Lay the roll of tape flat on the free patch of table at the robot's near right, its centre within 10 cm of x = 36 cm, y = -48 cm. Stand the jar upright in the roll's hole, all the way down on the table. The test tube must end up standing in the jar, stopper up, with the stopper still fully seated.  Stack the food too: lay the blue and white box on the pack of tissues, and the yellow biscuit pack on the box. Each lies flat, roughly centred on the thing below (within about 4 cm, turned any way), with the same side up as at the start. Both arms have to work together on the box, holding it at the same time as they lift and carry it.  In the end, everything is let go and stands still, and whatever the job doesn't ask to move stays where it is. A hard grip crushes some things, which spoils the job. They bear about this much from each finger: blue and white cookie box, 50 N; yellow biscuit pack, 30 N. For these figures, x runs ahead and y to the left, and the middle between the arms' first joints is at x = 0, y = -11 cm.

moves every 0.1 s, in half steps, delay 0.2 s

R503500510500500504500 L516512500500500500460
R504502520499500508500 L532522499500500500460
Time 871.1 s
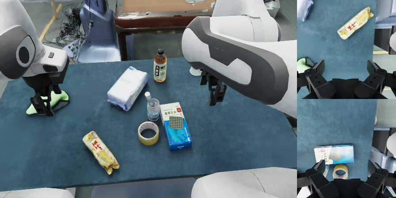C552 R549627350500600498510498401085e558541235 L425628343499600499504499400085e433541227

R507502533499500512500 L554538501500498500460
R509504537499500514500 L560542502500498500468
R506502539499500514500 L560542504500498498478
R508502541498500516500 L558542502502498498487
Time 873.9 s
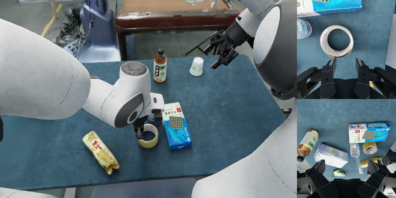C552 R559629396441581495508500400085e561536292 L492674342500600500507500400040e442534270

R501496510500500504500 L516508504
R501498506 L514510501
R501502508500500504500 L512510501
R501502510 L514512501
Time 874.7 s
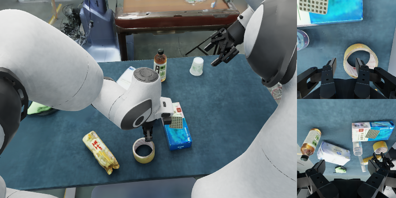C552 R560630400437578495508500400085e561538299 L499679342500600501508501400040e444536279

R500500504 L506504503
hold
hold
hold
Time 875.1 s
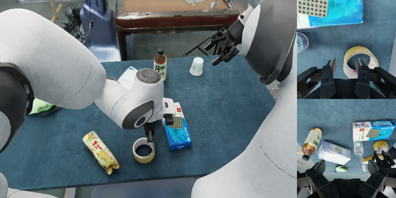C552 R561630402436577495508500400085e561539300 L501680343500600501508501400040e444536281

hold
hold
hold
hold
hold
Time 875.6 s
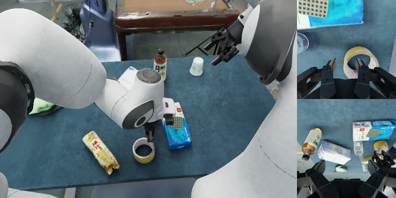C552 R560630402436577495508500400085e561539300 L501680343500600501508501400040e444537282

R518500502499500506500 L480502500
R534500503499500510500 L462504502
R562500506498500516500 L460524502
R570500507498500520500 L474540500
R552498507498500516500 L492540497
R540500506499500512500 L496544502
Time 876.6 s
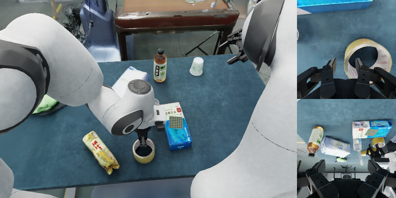C552 R577630403424565494508500400085e567545312 L494693343500600500508500400040e444540292

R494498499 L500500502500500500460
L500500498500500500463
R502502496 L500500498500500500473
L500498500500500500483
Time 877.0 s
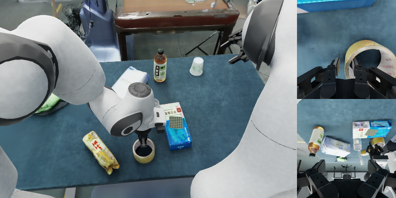C552 R577630403424564494508500400085e568546313 L494695343500600500508500400022e445542296

L498498500500500500491
L498498500500500500492
L498498500500500500492
hold
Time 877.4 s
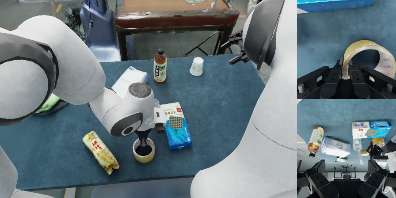C552 R577630403424565494508500400085e568546313 L494695343500600500508500400008e445542296

hold
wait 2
L502490500
L500480500
L500464500
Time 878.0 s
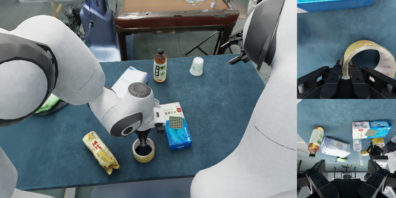C552 R577630403424565494508500400085e568546313 L494695343500600500508500400008e445541295

L498458498
L500470498
L500478498
L500482498
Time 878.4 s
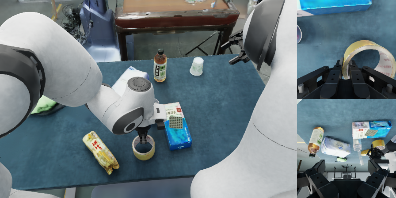C552 R577630403424565494508500400085e568546313 L494688343500600501508501400008e444538288

L500476500
L500478500
L500486498
L500490500
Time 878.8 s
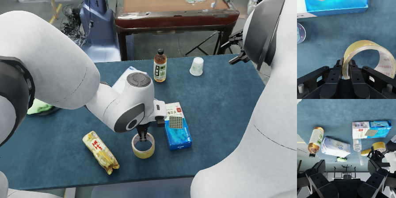C552 R577630403424565494508500400085e568546313 L494684343500600501508501400008e443537283

L500486500
L500484500
L500488500
L500496500
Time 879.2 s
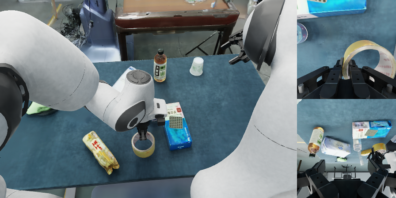C552 R577630403424565494508500400085e568546313 L494681343500600500508500400008e443536280

hold
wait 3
L510490503500496500492
L520480504500492500492
L540464506500486500492
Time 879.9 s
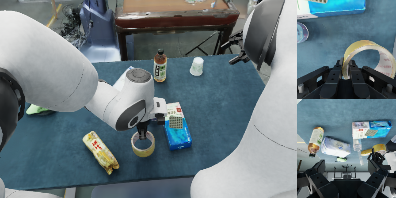C552 R577630403424565494508500400085e568546313 L494680343500600500508500400008e443535278

L552456507500482500492
L563464510500480500492
L565476510500480502492
L557486511500484502492
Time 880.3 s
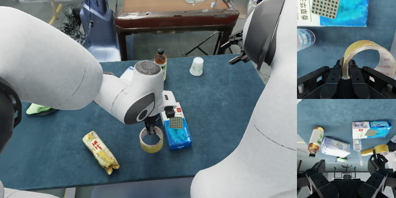C552 R577630403424565494508500400085e568546313 L503673345501600501519501402008e444535277

L561494512500484502492
L563496514500482500492
L565502510500484500492
L565502512500484502492
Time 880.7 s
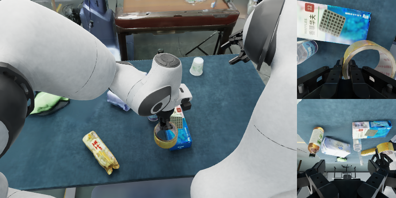C552 R577630403424565494508500400085e568546313 L515670347500600501532501405008e446537282

L565500514500482502492
L565500514500484502492
L563502512500484502492
L563502514500482502492
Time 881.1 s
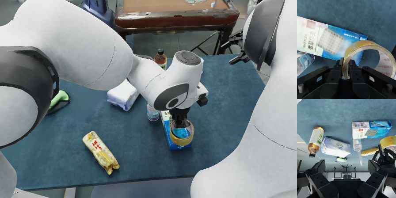C552 R577630403424565494508500400085e568546313 L530670348501600500543500410008e450541291

L565500512502484502492
L565504512502484502492
L565504512502482502492
L565506514500482500492
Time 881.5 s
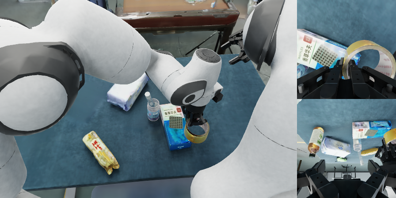C552 R577630403424565494508500400085e568546313 L543670350500600500554500416008e456546298

L561520514500482502492
L557532513502482502492
L551536509502484502492
L537546508502490500492
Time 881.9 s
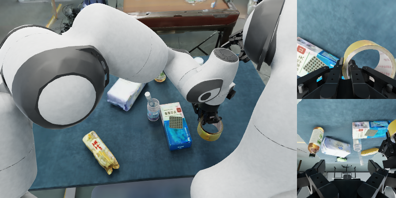C552 R577630403424565494508500400085e568546313 L556673352500600500565500424008e463552303

L519554510502494502492
L509544507
L508538503
L502528504
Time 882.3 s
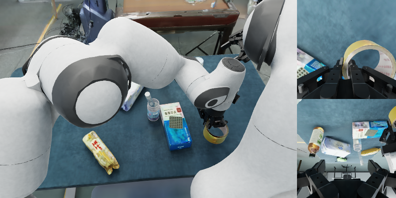C552 R577630403424565494508500400085e568546313 L563683353500600500570500428008e470560308

L498536504
L500536504
L502524504
L502514504
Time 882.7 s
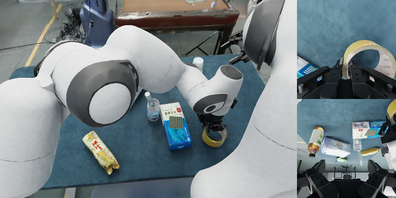C552 R577630403424565494508500400085e568546313 L563690353500600500570500428008e472563310

L502514502
L502518502
L502512504
L500512504
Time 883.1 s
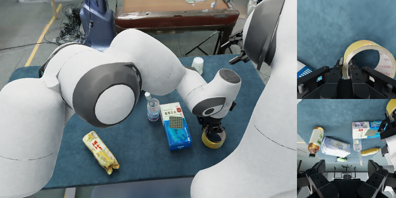C552 R577630403424565494508500400085e568546313 L563693353500600500570500428008e473565310

L500512502
L500512502
L502508502
L502504502
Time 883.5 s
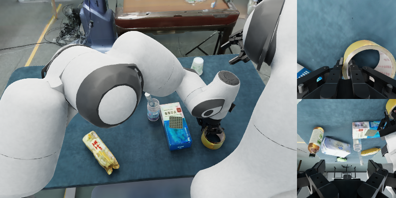C552 R577630403424565494508500400085e568546313 L563695353499600500570500428008e474566311

L502504502
L500504502
L500504502
L500504502
L500504502
L500504502
L500504502500498500532
L500504502500498500532
L500504502500500500530
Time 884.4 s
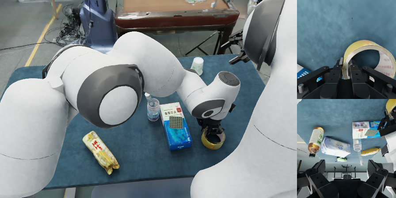C552 R577630403424565494508500400085e568546313 L563695353499600500570501429009e474567311

L500498500500500500521
L500496500500500500512
hold
hold
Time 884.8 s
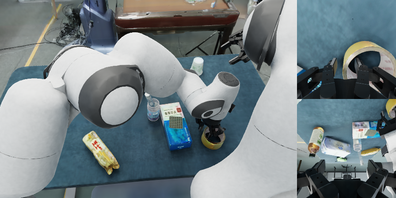C552 R577630403424565494508500400085e568546313 L563696353500600500570501429038e475567311

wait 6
R494504497 L500482500
R486508495 L500464500
R479514492 L494438497
R475518490 L490430495
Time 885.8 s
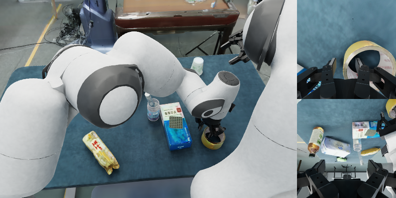C552 R577630403424564494508500400085e568546313 L563694353500600500570501429040e474566310

R477516490 L488438495
R475518490 L469454491500504498500
R471522489 L451464483500508496500
R465526487 L440462480503510494500
